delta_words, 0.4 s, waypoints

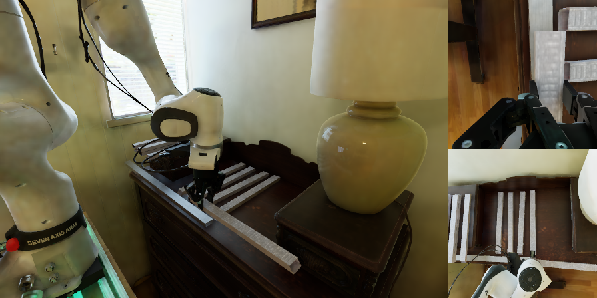R -64 394 581, -7 99 10, 75 -2 66, 32. Camera 463, -1 35 94, 100 1 0

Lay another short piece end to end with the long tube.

R right 67 down 35 near 70 tipaway 1 ccw 2 tipleft 2 close 32
